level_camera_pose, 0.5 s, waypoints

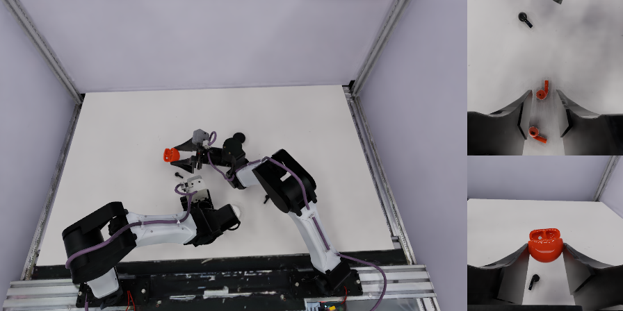R -186 796 464, -99 -14 7, 8 -10 99, 49. L -117 882 329, -29 52 80, 94 1 33, 35. Camera 918, 0 86 50, 100 0 0
R453699366401486507508490599049 L471721332471552580594501533035

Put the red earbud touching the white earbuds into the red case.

R453699366401485506508490599007 L470725332473554580595501532035
